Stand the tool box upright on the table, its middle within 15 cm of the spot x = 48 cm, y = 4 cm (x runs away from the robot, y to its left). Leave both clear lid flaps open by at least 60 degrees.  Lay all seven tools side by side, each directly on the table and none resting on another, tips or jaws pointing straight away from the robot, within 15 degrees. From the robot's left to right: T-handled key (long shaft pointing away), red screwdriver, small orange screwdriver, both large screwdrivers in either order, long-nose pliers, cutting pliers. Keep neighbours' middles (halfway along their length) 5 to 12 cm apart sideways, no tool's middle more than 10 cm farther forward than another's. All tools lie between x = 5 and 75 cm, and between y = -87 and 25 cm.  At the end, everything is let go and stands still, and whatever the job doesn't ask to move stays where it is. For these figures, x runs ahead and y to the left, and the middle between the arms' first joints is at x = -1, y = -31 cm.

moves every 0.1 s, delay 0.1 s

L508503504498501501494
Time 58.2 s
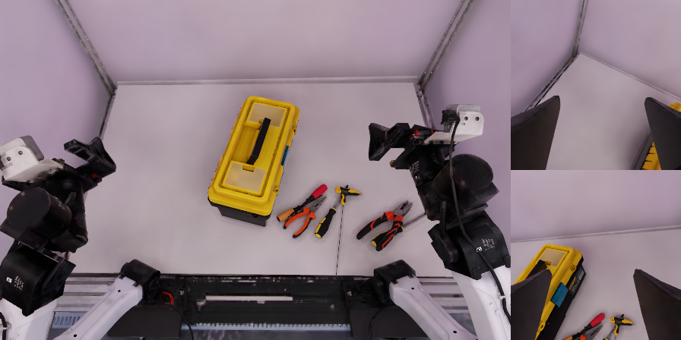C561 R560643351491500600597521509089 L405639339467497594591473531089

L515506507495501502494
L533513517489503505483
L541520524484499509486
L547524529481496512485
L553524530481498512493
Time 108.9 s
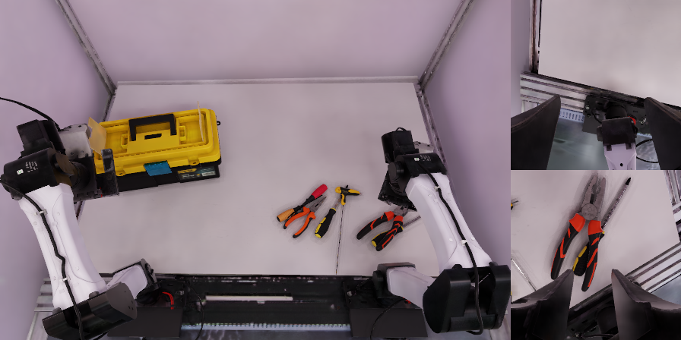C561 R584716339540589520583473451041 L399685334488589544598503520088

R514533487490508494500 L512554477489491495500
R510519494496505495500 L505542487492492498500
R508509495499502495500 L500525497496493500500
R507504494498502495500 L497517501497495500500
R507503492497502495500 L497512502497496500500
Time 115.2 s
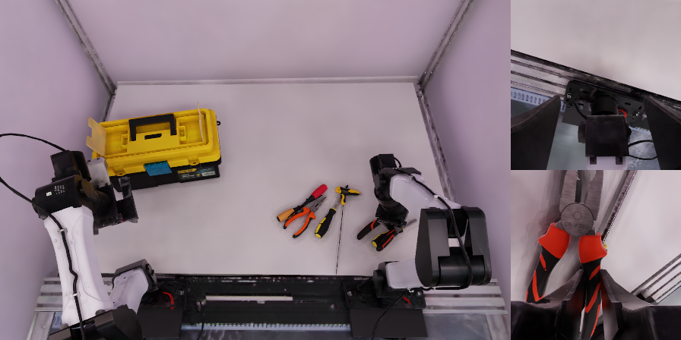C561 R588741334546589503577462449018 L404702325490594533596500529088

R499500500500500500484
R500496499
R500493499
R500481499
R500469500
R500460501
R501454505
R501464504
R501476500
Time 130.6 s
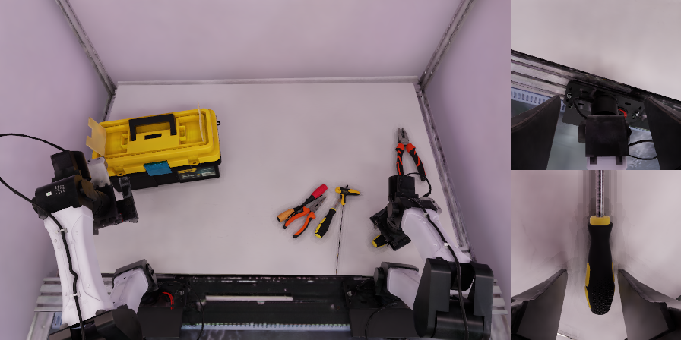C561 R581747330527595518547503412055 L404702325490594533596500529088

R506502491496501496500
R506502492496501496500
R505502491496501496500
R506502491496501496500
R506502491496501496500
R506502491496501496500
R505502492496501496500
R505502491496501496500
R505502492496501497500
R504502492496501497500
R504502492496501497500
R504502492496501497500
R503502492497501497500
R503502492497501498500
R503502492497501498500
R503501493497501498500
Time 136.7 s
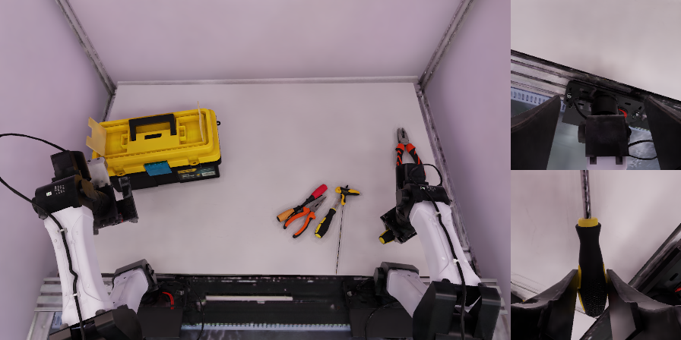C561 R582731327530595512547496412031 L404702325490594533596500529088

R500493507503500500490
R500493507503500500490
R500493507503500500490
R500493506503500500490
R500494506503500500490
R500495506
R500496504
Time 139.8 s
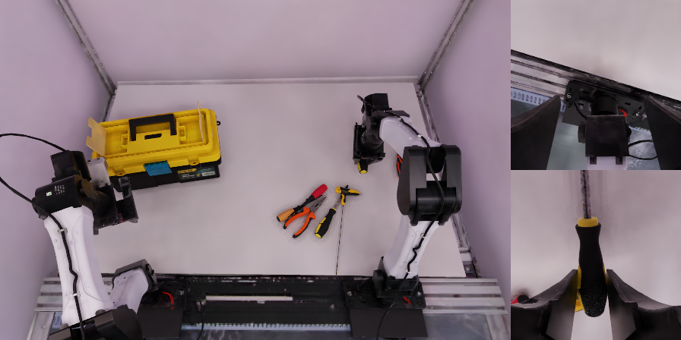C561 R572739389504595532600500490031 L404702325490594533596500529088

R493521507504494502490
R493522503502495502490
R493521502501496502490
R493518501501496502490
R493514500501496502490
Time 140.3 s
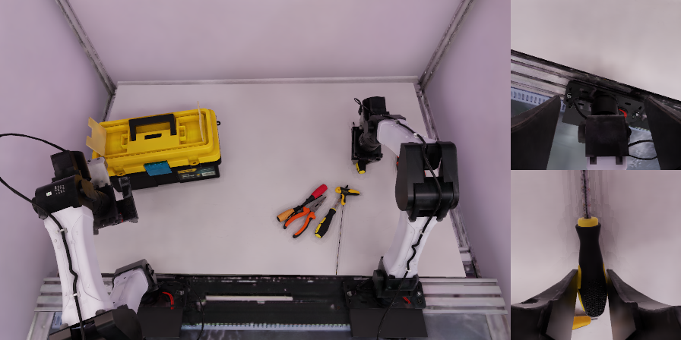C561 R572743391503594535600499493031 L404702325490594533596500529088

R493512499501496502490
R493511499501497502490
R493511498501497502490
R493510498500497502490
R493510498500497503490
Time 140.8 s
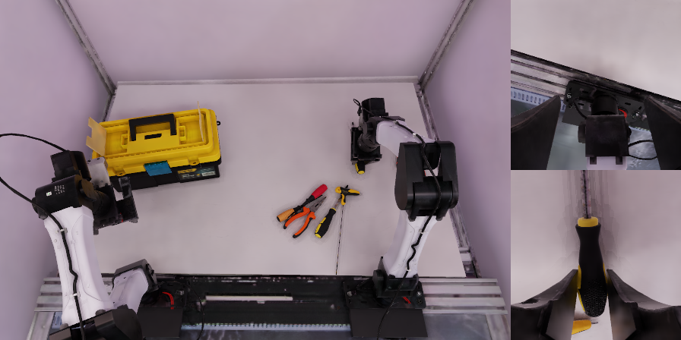C561 R571744391503593535600499493031 L404702325490594533596500529088

R494509498500497503490
R494509498500497503490
R494509498500497502490
R494509498500497502490
R494509498500497502490
R494509498500497502490
R494509498500497503490
R495509498500497502490
R495508498500497502490
R496508498
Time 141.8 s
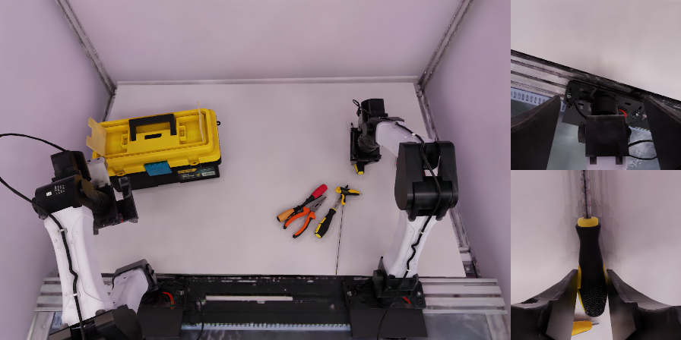C561 R571744391502593536600500494031 L404702325490594533596500529088

R496508498
R496507498
R496507498
R497506498
R497505500
R497504500
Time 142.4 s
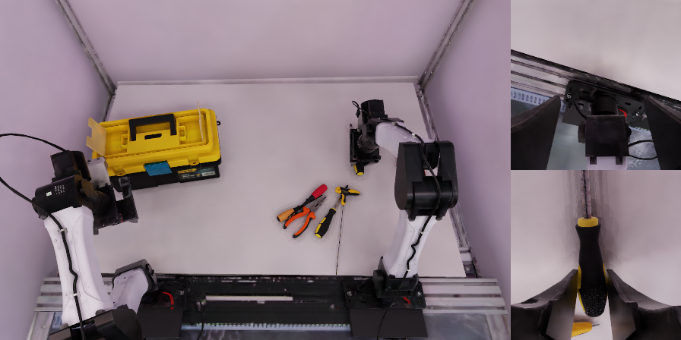C561 R570745391501594535600500495031 L404702325490594533596500529088

R497504499
R497504499
R497504499
R497504499500499501518
R497504499500499501518
R497503499500499501517
R498503499
R498504498
R498504498
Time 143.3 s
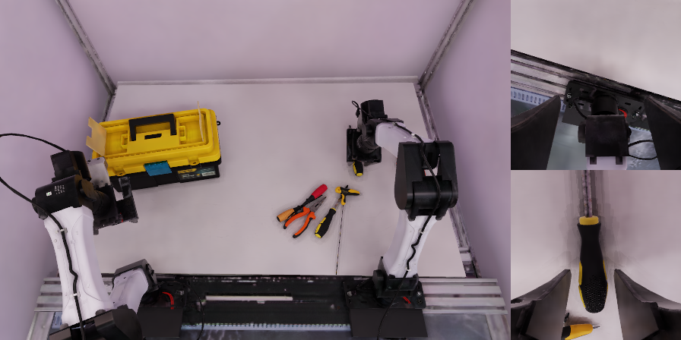C561 R570745392501593536600501495047 L404702325490594533596500529088

R498504498
R498499497
R498495497
R498482497
R498468496499498500500
R496456492499489498496
R494446489500480496500
R490451478499463492493
R487462468497451489495
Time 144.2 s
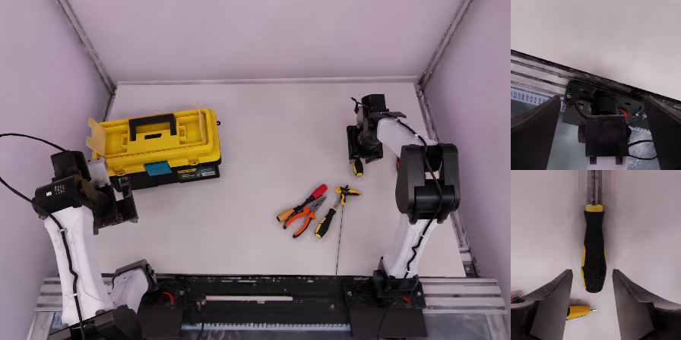C561 R570738390500594534600498505043 L404702325490594533596500529088

R486475459495441487500
R487485454494435486500
R488491449494432486500
R489491450495431487500
R489493455497434489500
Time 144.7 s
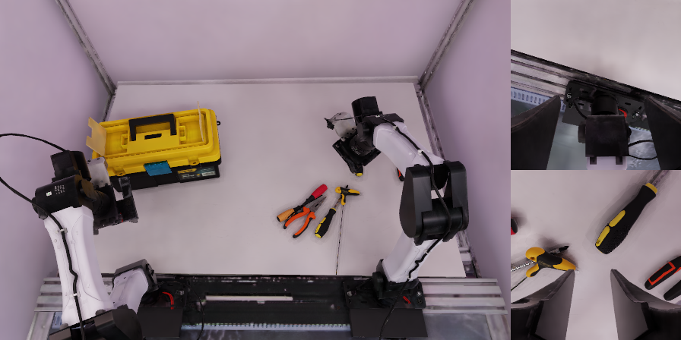C561 R564729378492596529573486567040 L404702325490594533596500529088

R489495459498437491500
R492506468498451494500
R494515475498464496500
R497518484497478499500
R497517492499487500500
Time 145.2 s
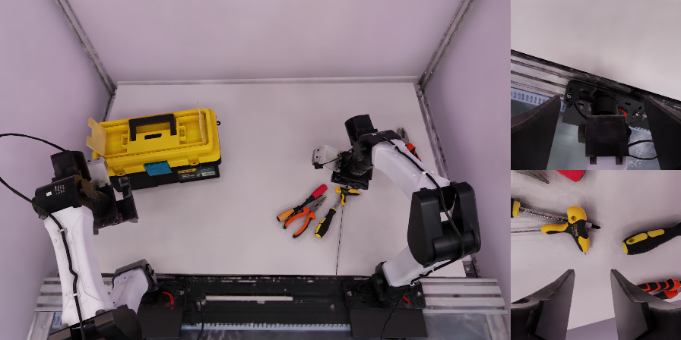C561 R561731367487597520518483597040 L404702325490594533596500529088

R496508499501493502500
R496504500501496502500
R497502498
R497502497
R498502495
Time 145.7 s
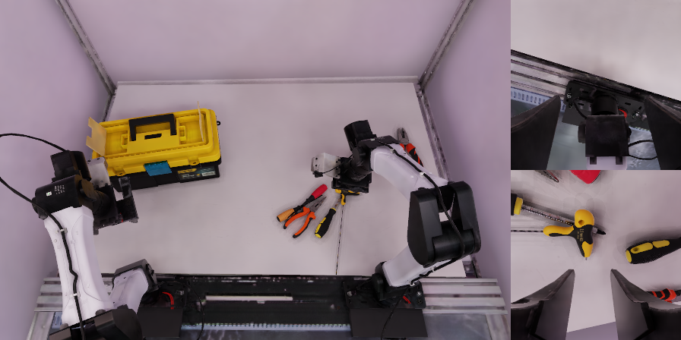C561 R560733367486597520511482598040 L404702325490594533596500529088

R498502495
R498502494
R498502494
R498502494
R498502494
R498502494
R498502495
R499501496
R500500497
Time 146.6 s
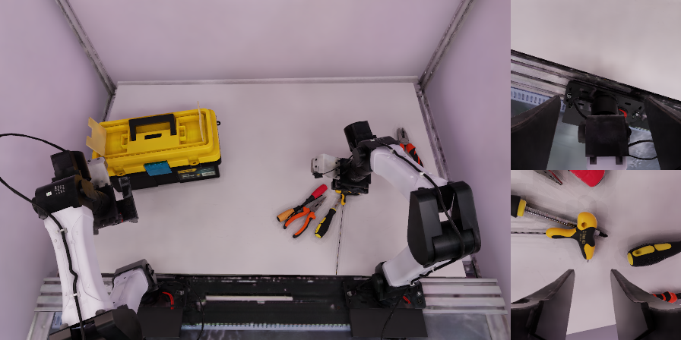C561 R560734366485597519510482598040 L404702325490594533596500529088

R500499498
R500500498
R500499498
R501499498
R500499498
R501499498
R501499498
R500499498
R501499498
R501499498
R501499498
R501503498
R501507497
R501513497499501500500
R501517499
R501518503
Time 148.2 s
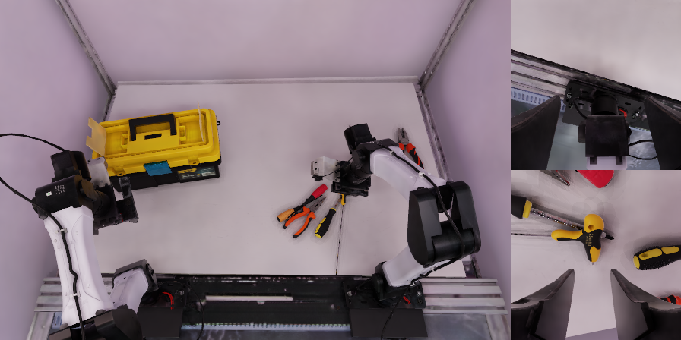C561 R560736365485597518510484598040 L404702325490594533596500529088

R501519505
R500518506
R501517507
R501516507
R501516506
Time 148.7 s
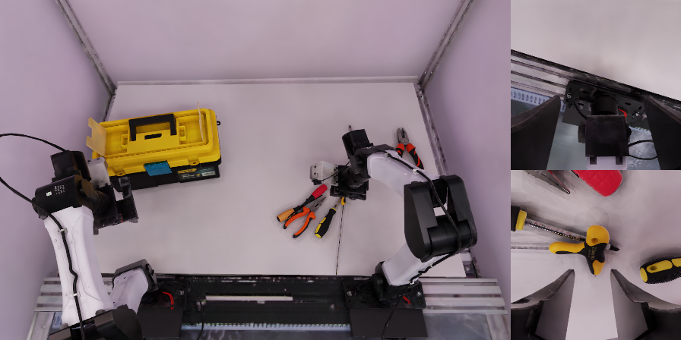C561 R560742365485597517510484598040 L404702325490594533596500529088

R501514505
R501512505
R501508504
R502506504
R502504502
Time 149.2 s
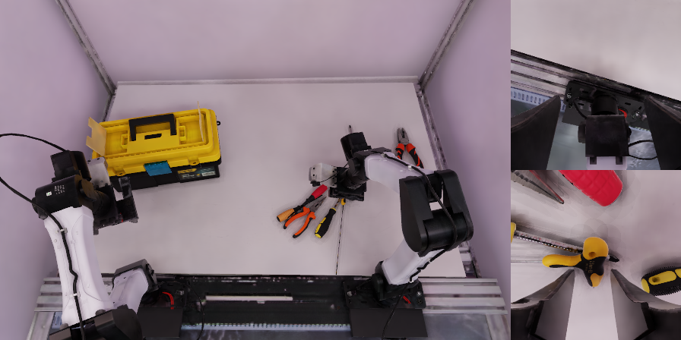C561 R560746366485597518510483598040 L404702325490594533596500529088

R502504501
R502504500
R502504500
R502504500
R502504500
R502504500
R502504500
R501503500
R501502500
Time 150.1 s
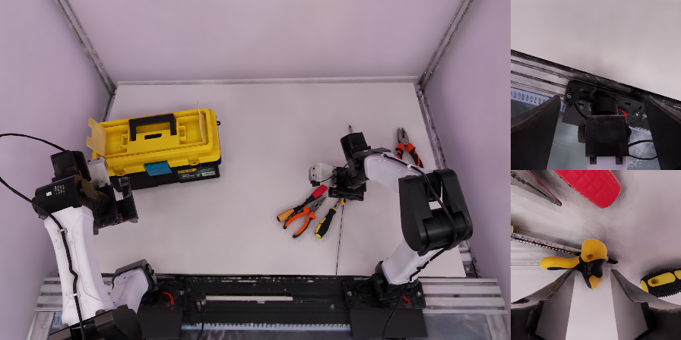C561 R560746366484597518510483598040 L404702325490594533596500529088

hold
hold
hold
R501500500500501500461
R501500501500501500461
R500500500500501500475
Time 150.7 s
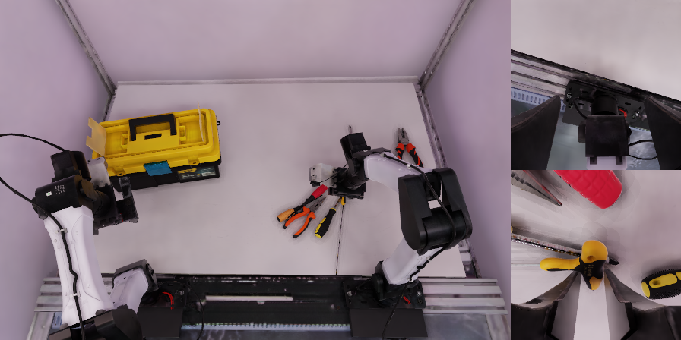C561 R560747366485597518510483598024 L404702325490594533596500529088

R500500500500501500479
R500500500500501500479
R500500500500501500479
R500497500
R500494500
R500485500
R500476500
R500460501
R500445503
R499443505
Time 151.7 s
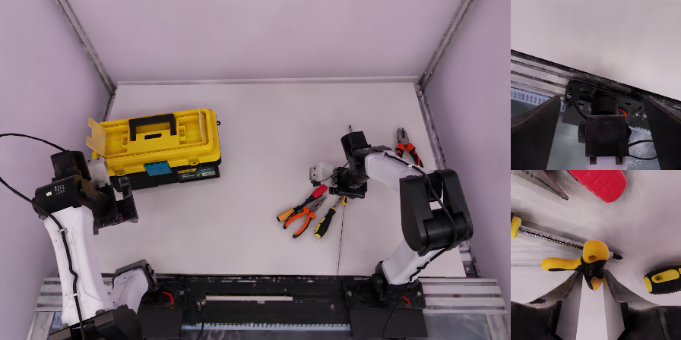C561 R560741366485597517510485598023 L404702325490594533596500529088

R500450501
R501469495
R502482493
R501488495
R501488499
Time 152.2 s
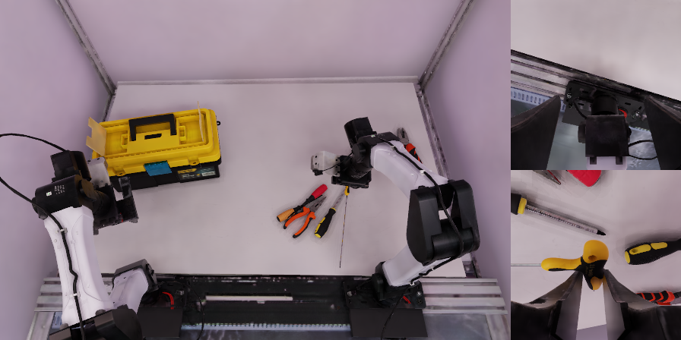C561 R560732367485597517510484598023 L404702325490594533596500529088

R500487501
R500487503
R500487503
R500487503
R500487503
R500487503
R499487503
R499487503
R499488503
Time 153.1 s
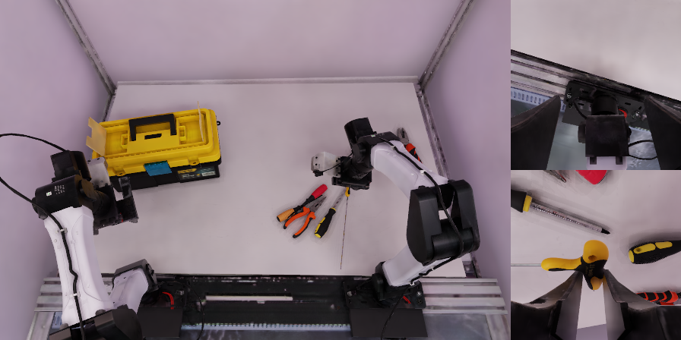C561 R560732366485598516510486598023 L404702325490594533596500529088

R499488503
R499488503
R499488504
R499488504
R499489504
R499489503
R499489503
R499489503
R499489503
R499489503
R500490503
R500494502
hold
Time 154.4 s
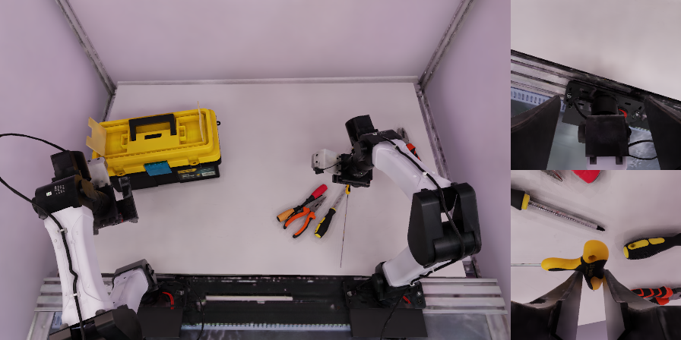C561 R560729367485597518510483598023 L404702325490594533596500529088

hold
hold
R499501500498506500490
R499501500496513501490
R496501500492528503490
R495504500488541504490
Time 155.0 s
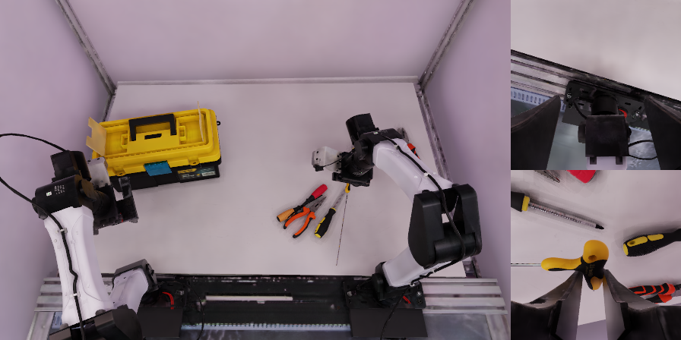C561 R560727367484597519517484597023 L404702325490594533596500529088

R490508499484553505490
R487509497482560504490
R480508496482565503490
R474507496482567502490
R467508495483568501490
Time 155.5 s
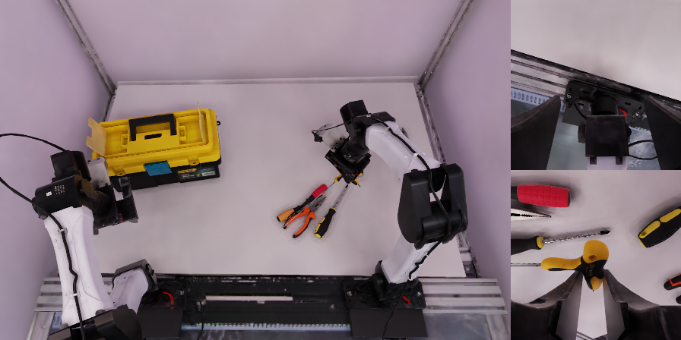C561 R555728369487598513571500570023 L404702325490594533596500529088

R462508496483569500490
R457509497483569498490
R452509499484570497490
R446509501484570496490
R442510501485571494490
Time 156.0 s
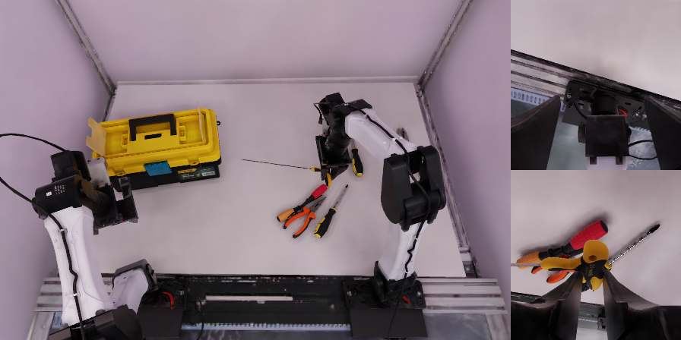C561 R539728370490599504599510499023 L404702325490594533596500529088

R436510503485571493490
R432511504485572491490
R429512505486571490490
R429514505486570488490
R441522502487561488490
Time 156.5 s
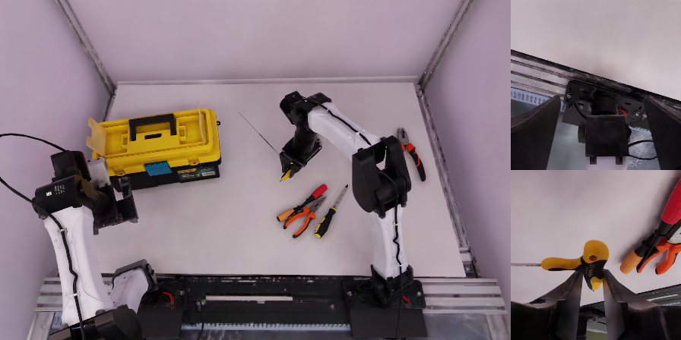C561 R511729374492600496569503428023 L404702325490594533596500529088

R454529500488552489490
R478538496490536490490
R493541495492523492490
R502537496495513494490
R503535496497507495490
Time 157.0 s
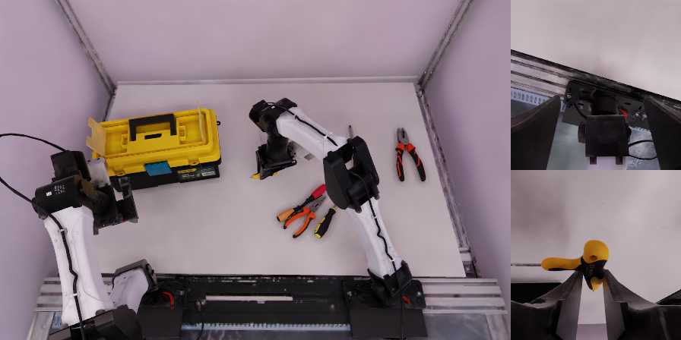C561 R494736376495599490527492404023 L404702325490594533596500529088

R504535495497503495490
R504534496497501496490
R504531495497500496490
R504529494497500496490
R505524493497500496490
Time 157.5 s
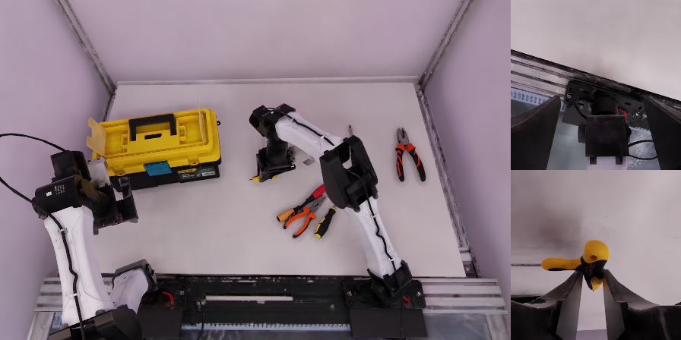C561 R494741376495599490522491403023 L404702325490594533596500529088

R505522493497500496490
R506520492497499496490
R506519492497499495490
R506519492497499495490
R506518492497499495490
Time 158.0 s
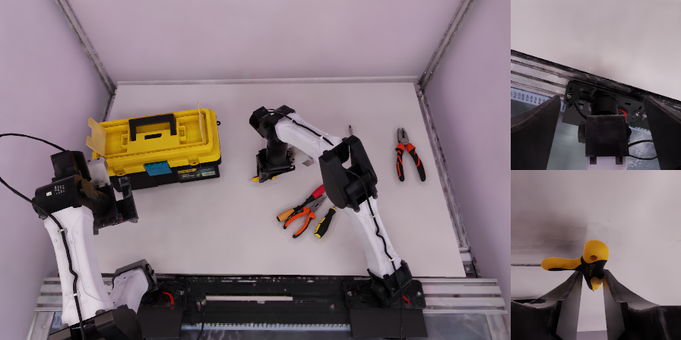C561 R494743377495599491522492403023 L404702325490594533596500529088

R506518492497499496490
R506518491497499496490
R506518491496499496490
R506518491496499495490
R505517492497499496490
R506517492497499495490
R506517492497499495490
R506516492497499496490
R505516492497499496490
R505516492497499496490
R505517492497499496490
R505517492497499496490
R506517492497499496490
R506516492497499495490
R506517492497499495490
R506517492497499495490
R506516492497499496490
R506516492496499496490
R505516492496499496490
R506516492497499496490
R506516492497499495490
R506517492497499495490
R506517492497499495490
R506516492497499495490
R506516492497499496490
R505516492496499496490
R506517492496499496490
R506516492497499495490
R506517492497499495490
R506517492497499495490
R506516492497499496490
R506516492496499496490
R505516492497499496490
R506516492497499495490
R506517492497499495518
R506516492497499495518
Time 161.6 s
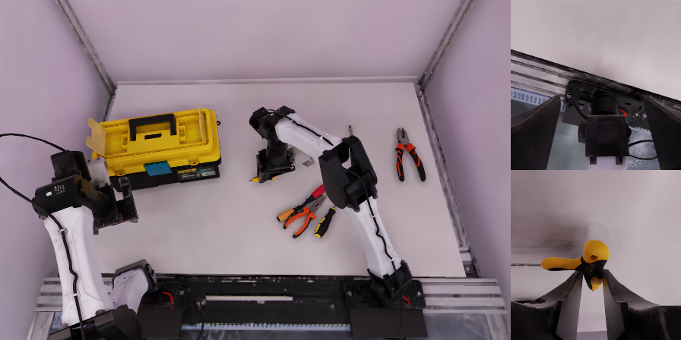C561 R494743376495599491522492403023 L404702325490594533596500529088

R505516492497499496517
R506516492496499496500
R505516492497499496500
R506516492497499496500
R506517492497499495500
R506513492497499495500
R506509492497499495500
R506495492497499496500
R506482491497499496500
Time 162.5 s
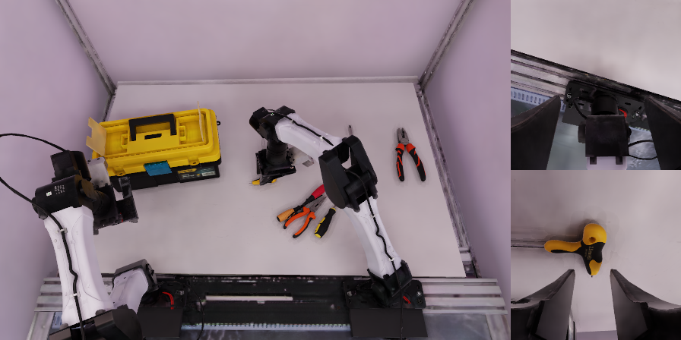C561 R494743376495599490522492403039 L404702325490594533596500529088

R513470486499495494500
R521462479501491493500
R539466463504482490505
R554470452509474487505
R568482441512467484508
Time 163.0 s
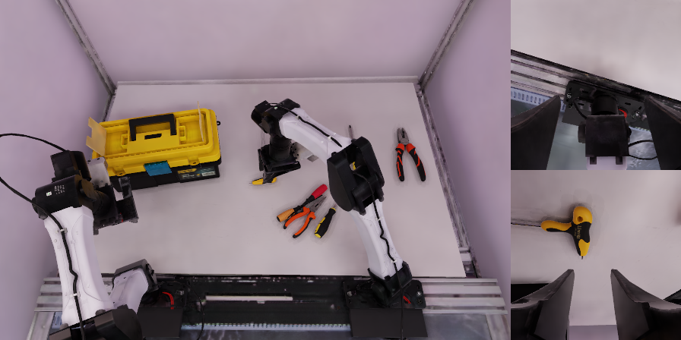C561 R499733372498600491527492404042 L404702325490594533596500529088

R569491444515462484500
R568498449517459484507
R567502454518458483500
R562506460518460484505
R558508465517463484500
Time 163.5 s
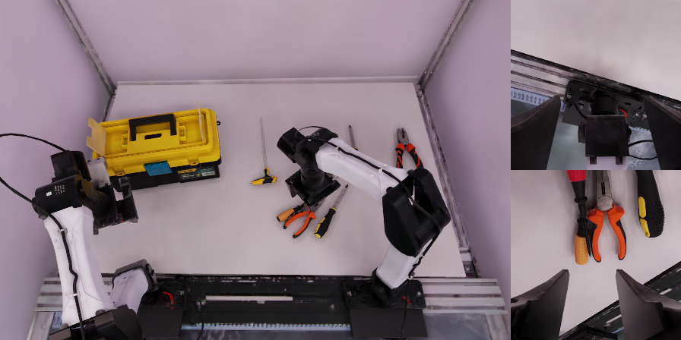C561 R524726346512599508562499422052 L404702325490594533596500529088

R543516479514472487500
R531524490510479488500
R518527500507487490500
R511527504504491491500
R507518505504494493500
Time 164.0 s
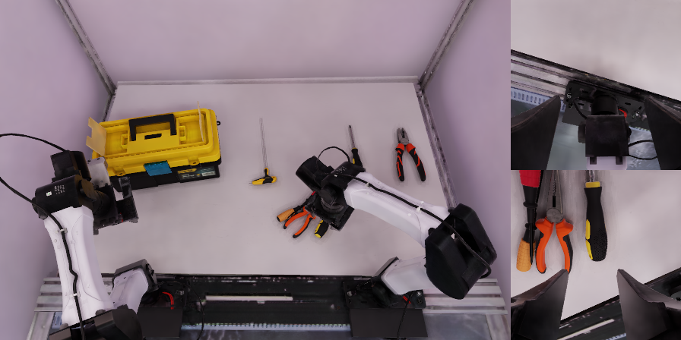C561 R537730337516596524581501441053 L404702325490594533596500529088

R506513505503495494500
R508512503502496493500
R509512501501497493500
R510512500501497492500
R510512499501497492500
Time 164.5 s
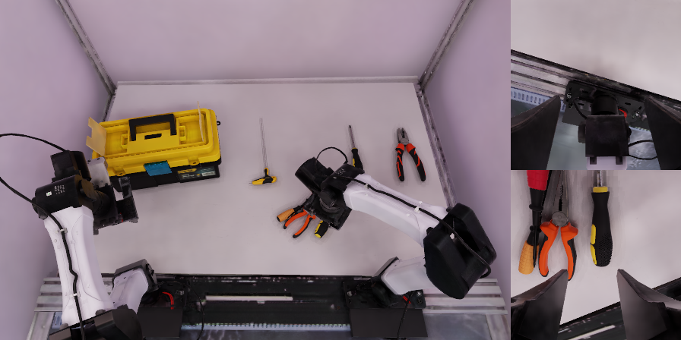C561 R536731338515595526581503442053 L404702325490594533596500529088

R510512499501497492500
R510512499501497493500
R510512499500497493500
R510512499500497493500
R510511499500497493500
R510511499501498493500
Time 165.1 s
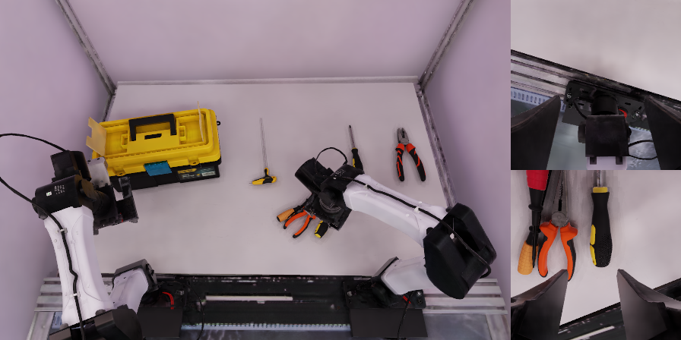C561 R536731338515595527582503443053 L404702325490594533596500529088

R510511500501498493500
R510511499501498493500
R510511500501498493500
R510511500501498493500
R510511500501498493500
R510511499501498493500
R510511499501498493500
R509510499500498494500
R506508500500498495500
R506508500500498495500
R506508500500498495500
R506507500500498495500
R506507500500498495500
R506511500500498495500
R506514501500498495500
R507521501500498495500
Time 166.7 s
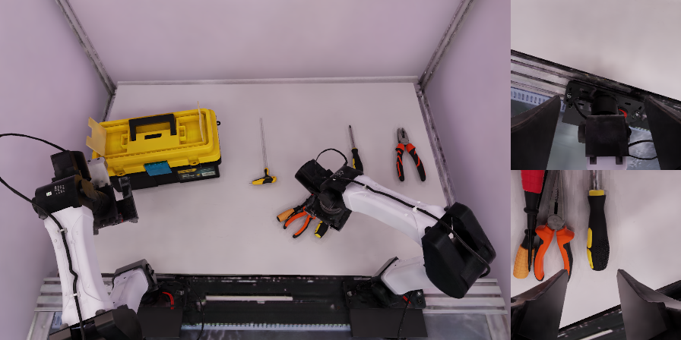C561 R537732338517595527582502443053 L404702325490594533596500529088

R507525501500498495500
R507525501501498495500
R506523502501498496500
R505521503502498496500
R504521503502498497500
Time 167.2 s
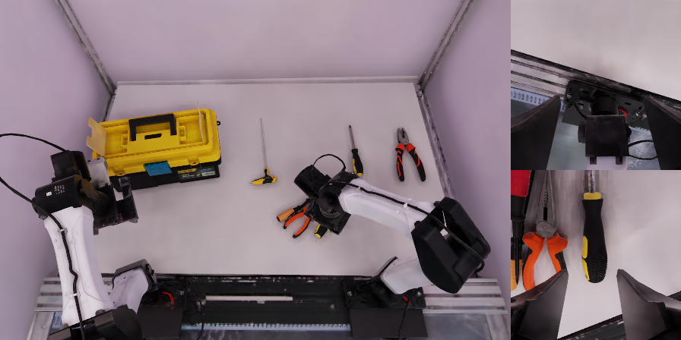C561 R537739337518595526582500443053 L404702325490594533596500529088

R505521502501498496500
R505521502501498496500
R505518502501498496500
R505516502501498496500
R506512501501499496500
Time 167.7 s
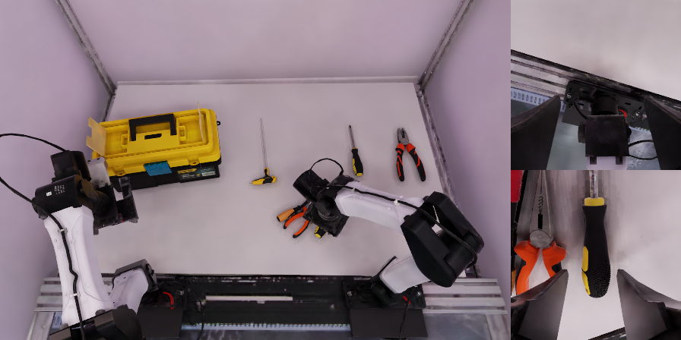C561 R537744338517595526582500443053 L404702325490594533596500529088

R506509501501499496500
R507508500501499496500
R508507499501499496500
R508507498500499496500
R508507498500499496500
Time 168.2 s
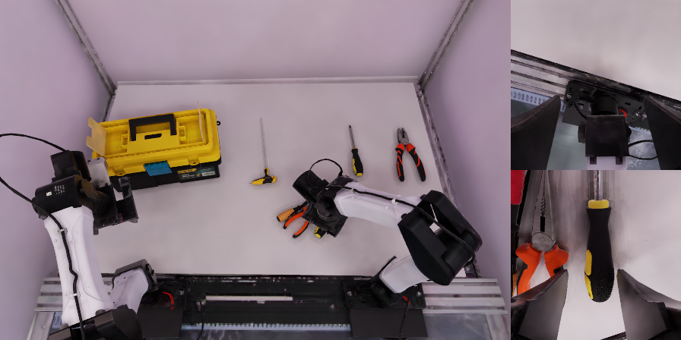C561 R537745338517595527582501443053 L404702325490594533596500529088

R508506499500499496500
R508506499501499496500
R508506499500499496500
R508506499500499496500
R507506499500499496500
R507505499500499496500
R508506499500499496500
R508506499500499496500
R508505499500499496500
R507506499500499496500
R507505499500499496500
R508506499500499496500
R508506499500499496500
R508506499500499496500
R507505499500499496500
R507506499500499496500
R507505499500499496500
R507505499500499496500
R507505499500499496500
R507505499500499496500
R507505499500499496500
R506504499500499497500
R503503500
hold
